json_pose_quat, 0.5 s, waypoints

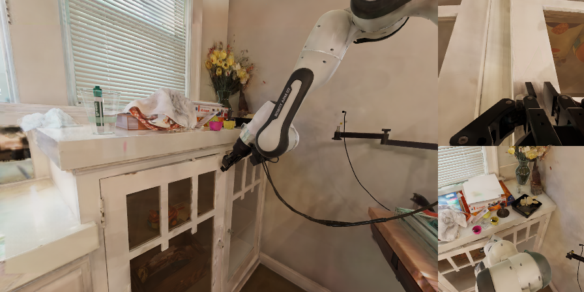R 671 -199 -162, 59 -15 -79, 25 97 0, 18. Camera 394 490 73, 41 -90 -18, -91 -42 5
{"arm": {"position": [0.671, -0.199, -0.162], "rotation": [0.319, 0.118, 0.940, -0.039], "gripper": 0.018}}

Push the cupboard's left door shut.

{"arm": {"position": [0.691, -0.202, -0.161], "rotation": [0.342, 0.109, 0.933, -0.041]}}
